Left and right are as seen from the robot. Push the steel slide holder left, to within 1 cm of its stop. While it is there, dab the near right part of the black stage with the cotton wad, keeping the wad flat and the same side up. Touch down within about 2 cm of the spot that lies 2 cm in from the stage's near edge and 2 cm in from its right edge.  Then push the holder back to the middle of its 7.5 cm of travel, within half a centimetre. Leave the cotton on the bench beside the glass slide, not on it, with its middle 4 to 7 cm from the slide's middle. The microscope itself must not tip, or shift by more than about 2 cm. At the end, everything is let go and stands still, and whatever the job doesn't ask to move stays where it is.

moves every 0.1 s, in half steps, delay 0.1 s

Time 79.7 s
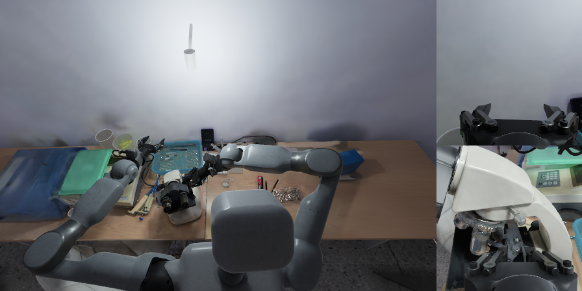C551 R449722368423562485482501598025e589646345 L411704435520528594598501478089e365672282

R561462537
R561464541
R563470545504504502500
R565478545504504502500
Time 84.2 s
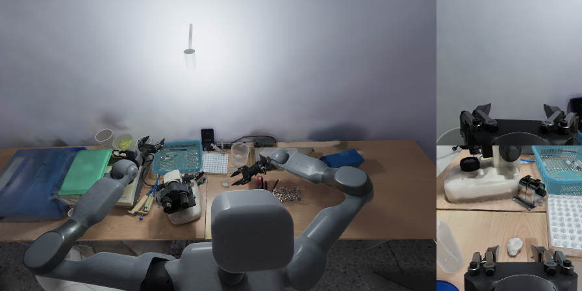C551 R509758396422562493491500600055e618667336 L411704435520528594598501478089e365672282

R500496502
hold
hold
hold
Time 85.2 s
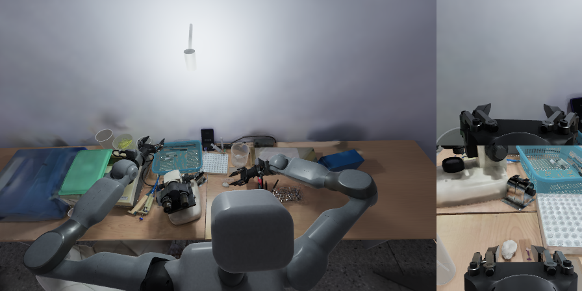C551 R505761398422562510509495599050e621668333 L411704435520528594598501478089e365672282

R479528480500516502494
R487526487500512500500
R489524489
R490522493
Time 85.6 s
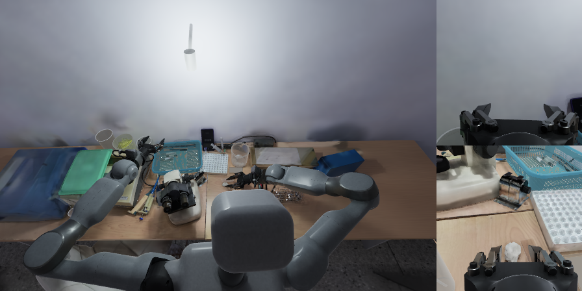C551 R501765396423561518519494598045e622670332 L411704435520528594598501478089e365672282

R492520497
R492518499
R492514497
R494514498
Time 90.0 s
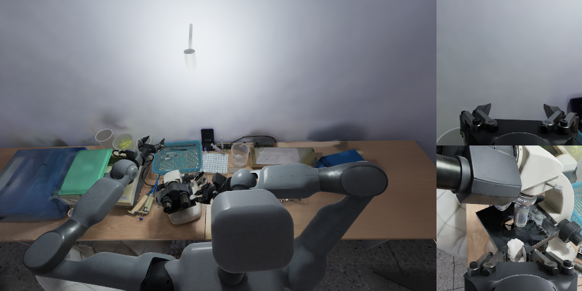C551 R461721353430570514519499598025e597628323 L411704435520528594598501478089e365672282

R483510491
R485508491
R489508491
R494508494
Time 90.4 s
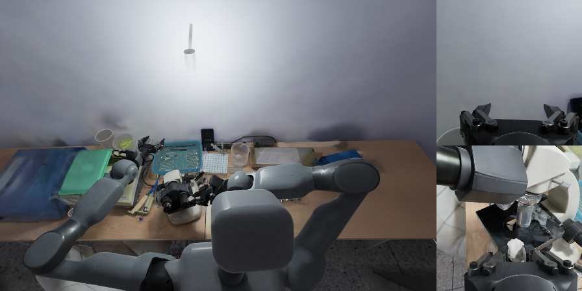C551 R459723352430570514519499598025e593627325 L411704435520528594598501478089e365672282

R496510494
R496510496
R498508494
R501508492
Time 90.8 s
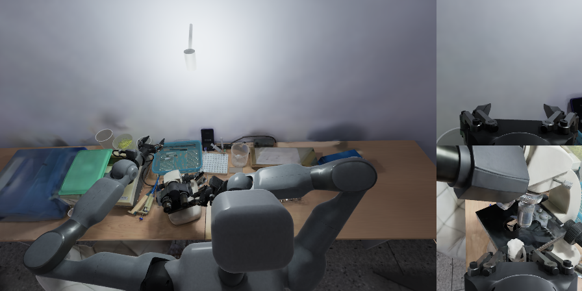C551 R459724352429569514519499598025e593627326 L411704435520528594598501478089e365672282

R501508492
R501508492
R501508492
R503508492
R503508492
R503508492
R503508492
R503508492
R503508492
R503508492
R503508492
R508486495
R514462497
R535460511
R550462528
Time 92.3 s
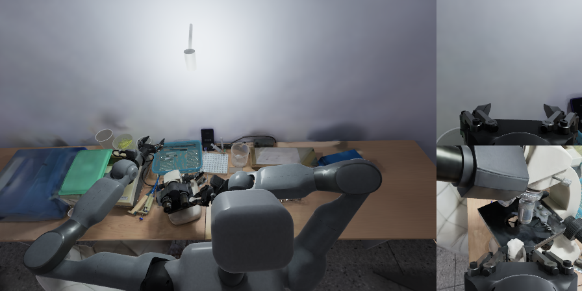C551 R463721352431571513517499598025e597628323 L411704435520528594598501478089e365672282

R562472533
R537478521
R536486525e532508470
R548494532e536512469
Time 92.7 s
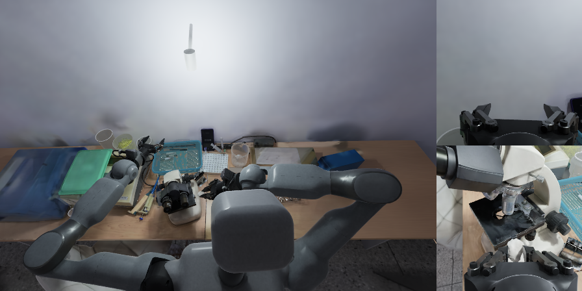C551 R473719356431571513517499598025e608632317 L411704435520528594598501478089e365672282

R559494544502502504500
R538492531502502506500
R530504534502502506500
R533516541502500506500e520518495
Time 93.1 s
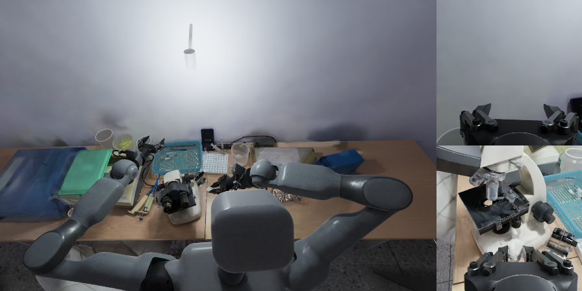C551 R482720364430570514518498598025e614636314 L411704435520528594598501478089e365672282

R541524549499502508500e522524500
R528516534
R526516534500502506500
R529522542502500506500
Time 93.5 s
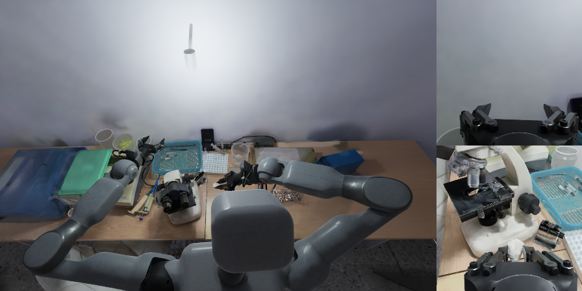C551 R489725371428568514518499598025e618640315 L411704435520528594598501478089e365672282

R538530551501502508500
R524518534500500506500
R522524532500500506500
R525532538502500506500
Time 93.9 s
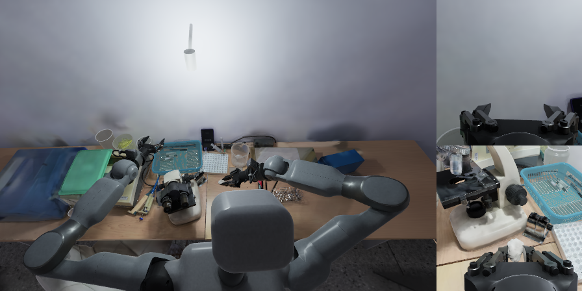C551 R495731380425565515518498598025e621645317 L411704435520528594598501478089e365672282

R535544543500502506500
R520526530
R514534523
R512546523502498504500
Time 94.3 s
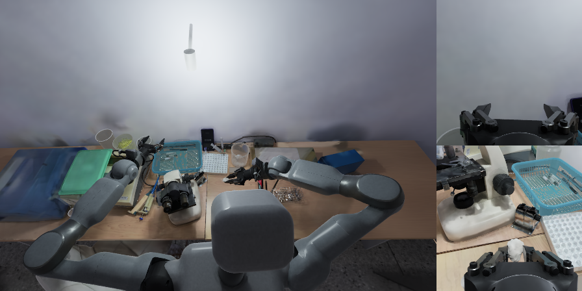C551 R501739386424563515519499598025e621650320 L411704435520528594598501478089e365672282

R518562525
R513542517500500504500
R503544508
R500556506
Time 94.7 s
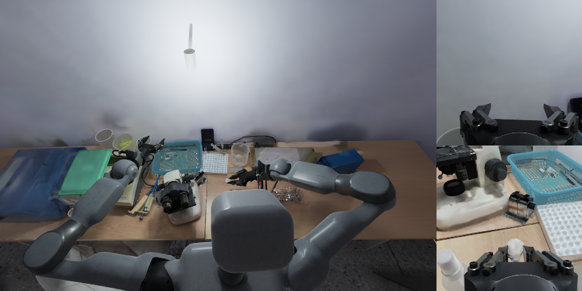C551 R504750390423562516519499598025e621654325 L411704435520528594598501478089e365672282

R502564504
R498546502
R496536500
R494530500
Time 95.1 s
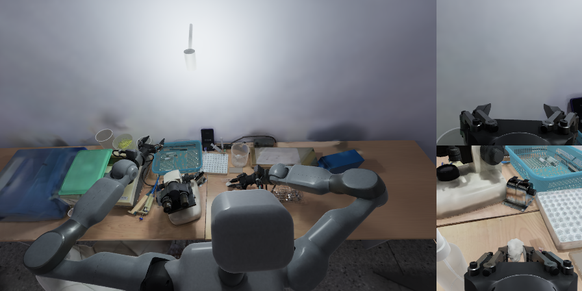C551 R504761391423562515519499598025e619658330 L411704435520528594598501478089e365672282

R494528500
R494520502
R494514502
R494506502
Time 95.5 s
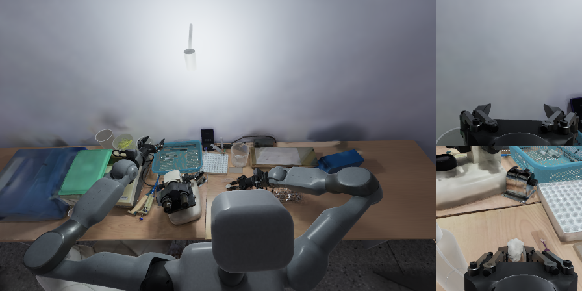C551 R504767391423562515519500598025e618660332 L411704435520528594598501478089e365672282

R494504502
R494504502
R494506502
R492508501
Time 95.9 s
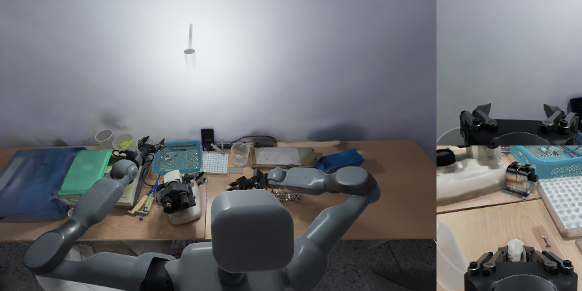C551 R504769391423562515519500598025e617661334 L411704435520528594598501478089e365672282

R494504502
R496500500
hold
hold
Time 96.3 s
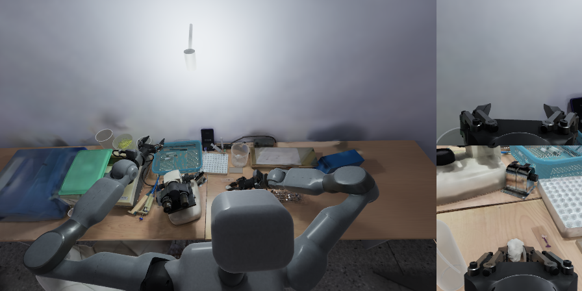C551 R504770391423561515519499598025e617662334 L411704435520528594598501478089e365672282

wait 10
R496500500500500500519
R496500500500500500519
R498500498500498500515
R498500494500498500505
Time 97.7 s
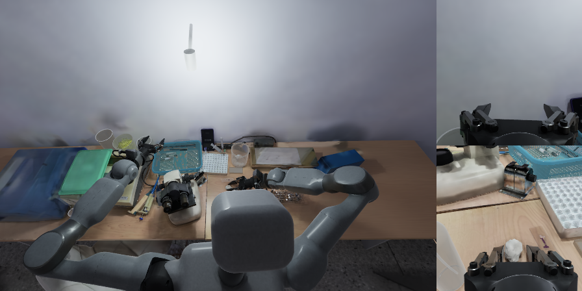C551 R504770392423561516519499598042e617662334 L411704435520528594598501478089e365672282

R498500496
R498500496
hold
R504476496
R508454495
R504412504
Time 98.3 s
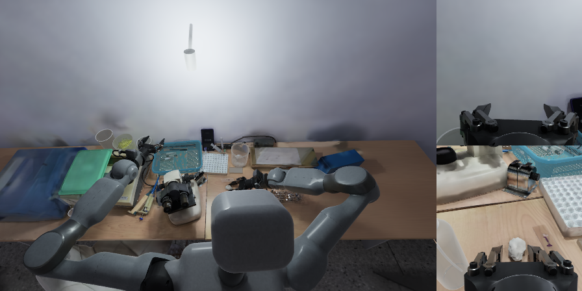C551 R505768390423563514518500598043e618660332 L411704435520528594598501478089e365672282

R497384510
R479370509504496504500
R464370503506492504500
R440384494506484502496
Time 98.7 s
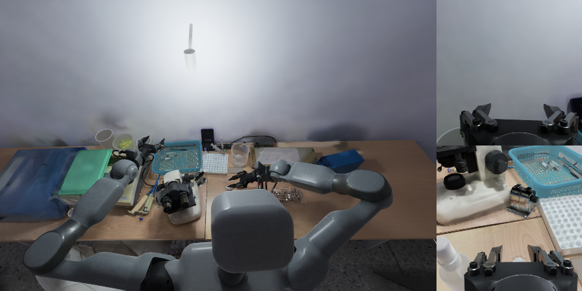C551 R503747389423562512516501599043e619653326 L411704435520528594598501478089e365672282

R421398482506478502500
R413408480506476502493
R411412477504476502495
R410414475504474500493
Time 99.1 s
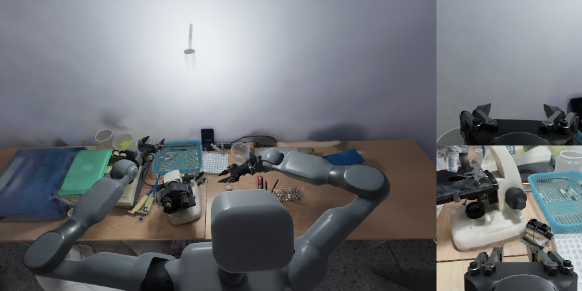C551 R489732385421561502503501600038e613646327 L411704435520528594598501478089e365672282

R410416475504474500495
R416436476504480500495
R423458478504486500500
R438472475502490500500
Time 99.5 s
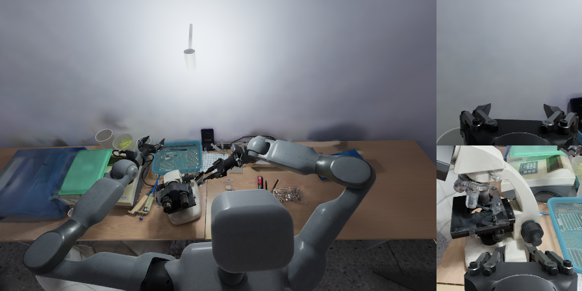C551 R473719380422562491488500599031e602639332 L411704435520528594598501478089e365672282

R436484475502494502500
R430494473502496502500
R446500474
R448504474
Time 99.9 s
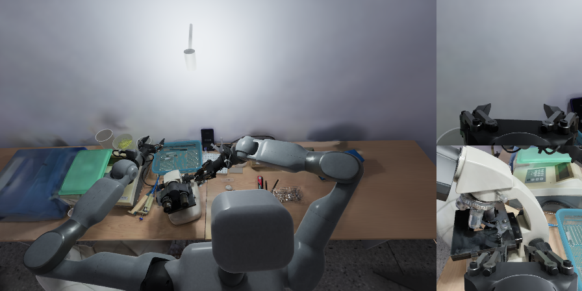C551 R460718375422562488485499599031e593637337 L411704435520528594598501478089e365672282

R447504478
R448506472
R469500482
R475502486
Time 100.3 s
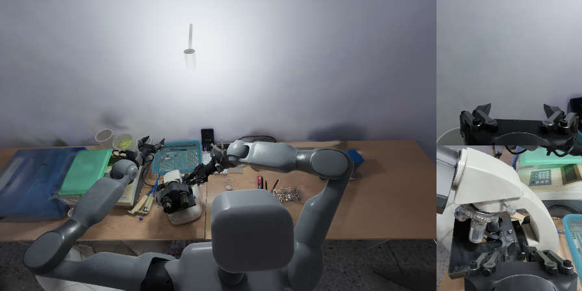C551 R453719372422562488485499599031e587636339 L411704435520528594598501478089e365672282

R473502490
R471502488
R477500490
R480498493
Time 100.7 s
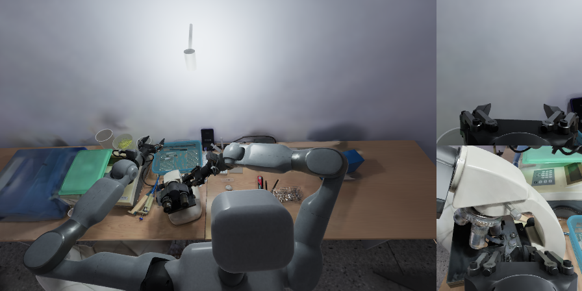C551 R448722370423562488484499599031e584636341 L411704435520528594598501478089e365672282

R482498495
R484500495
R484502497
R486504497
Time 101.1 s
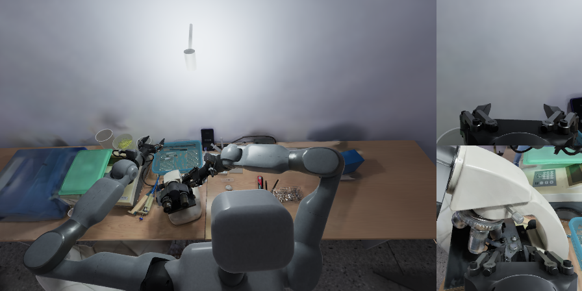C551 R446722370422561488484499599031e582637342 L411704435520528594598501478089e365672282

R490504495
R496504496e502508506
R498504496e502508506
R500504496
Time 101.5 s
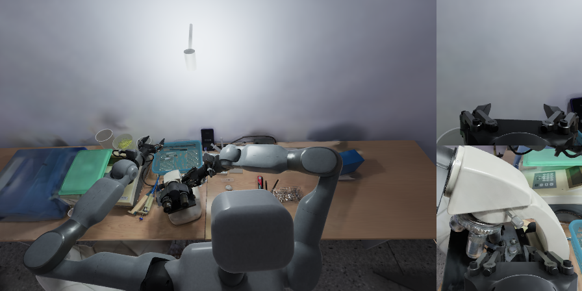C551 R445722370422561488484498599031e582638343 L411704435520528594598501478089e365672282

R500504496
R502504496
R502504496
R502504496
R502504496
R500502498
R500502498
R502504498
R502504498
R500502498500498500477
R500502498500498500477
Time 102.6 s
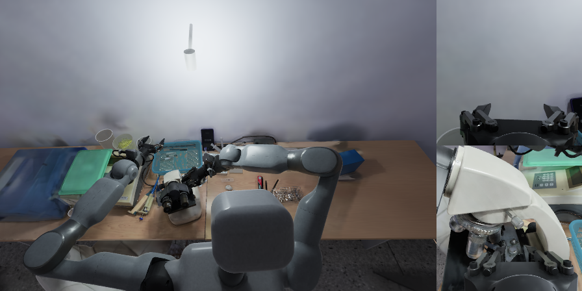C551 R445722369422561488483499599023e582638343 L411704435520528594598501478089e365672282

R502502502500500500485
hold
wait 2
R516502507
R525502510
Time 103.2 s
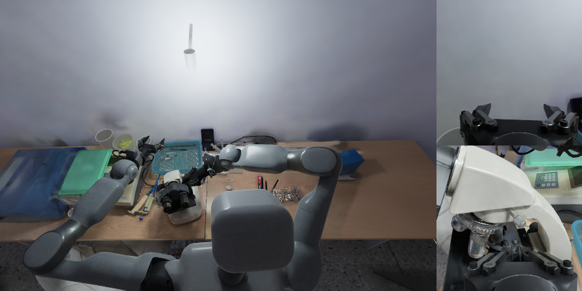C551 R445723369422561487483499599013e582638343 L411704435520528594598501478089e365672282

R529502512
R522502508
R518502507
R520502507
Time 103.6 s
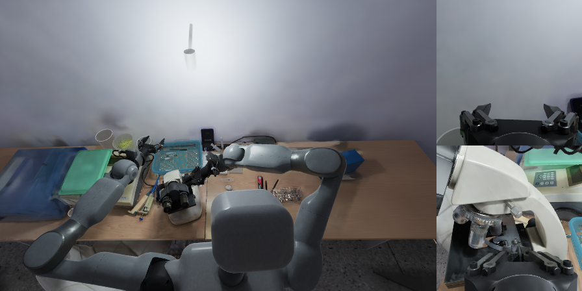C551 R449723370421560487483499599013e585639342 L411704435520528594598501478089e365672282

R520502507
R520502507
R520502507
R520502507
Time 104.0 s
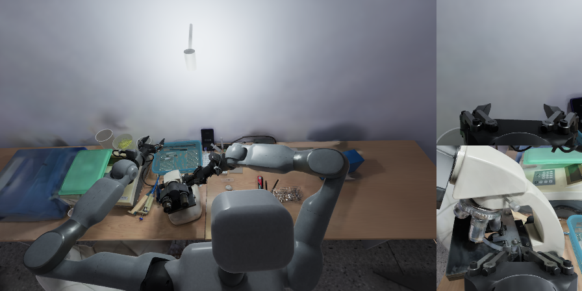C551 R452723371421560487483499599013e587639342 L411704435520528594598501478089e365672282

R514502505
R508502503
R504502502
R504502502
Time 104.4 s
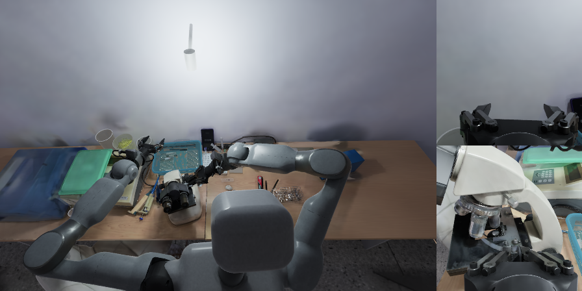C551 R453722372421560487483499599013e588639341 L411704435520528594598501478089e365672282

R504502502
R504502502
R504502502
R504502502
R504502502
R504502502
R504502502
R504502502
R504502502
R504502502500500498514
R504502502500500498513
R504502502500500498510
R502502496
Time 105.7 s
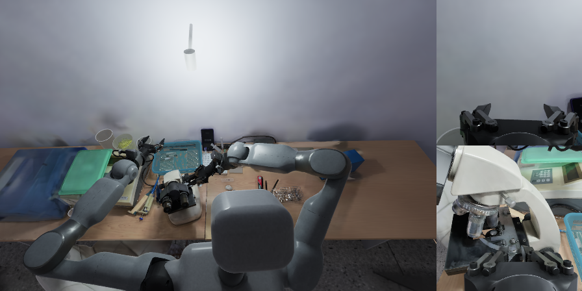C551 R453722373421561488484499599024e588639341 L411704435520528594598501478089e365672282

R502502496
R500502496
R500502496
R516486499
R532470502
R553442510502500502540
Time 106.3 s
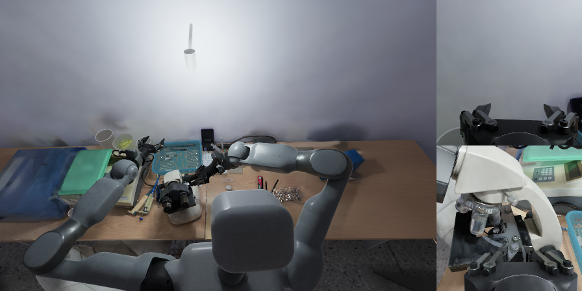C551 R457722372423563486483500599024e591638338 L411704435520528594598501478089e365672282

R565416519504502504540
R561416523504504504540
R549426520504502506536
R523452514502500506524
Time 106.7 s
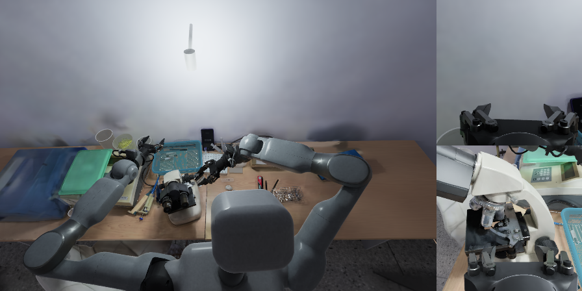C551 R470711373423563486483500598077e599636332 L411704435520528594598501478089e365672282

R503472512502502504512
R496482506
R494482504
R494484502
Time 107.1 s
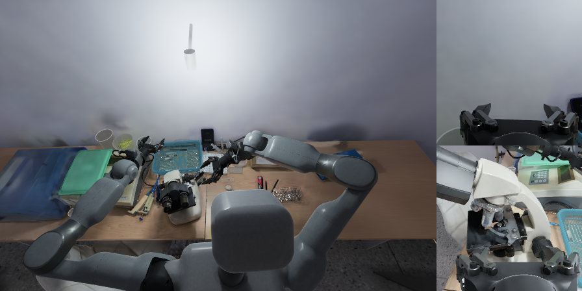C551 R471709374423563487484500599089e601636330 L411704435520528594598501478089e365672282

R494484502
R496488502
R498492502
R498494502
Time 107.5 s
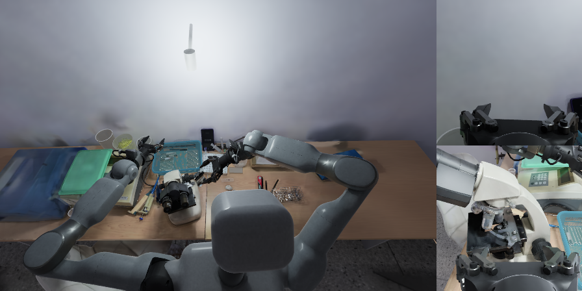C551 R470708374422562487483500599089e601636330 L411704435520528594598501478089e365672282

R498496502
hold
hold
hold
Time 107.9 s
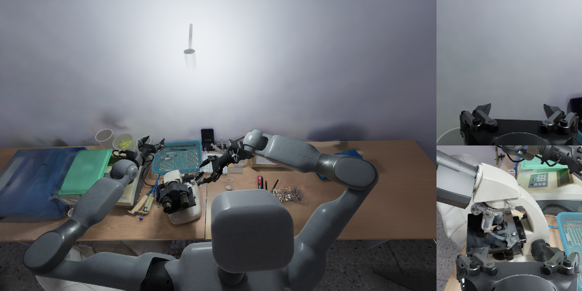C551 R470707374422562487484499599089e601636330 L411704435520528594598501478089e365672282

hold
hold
hold
hold
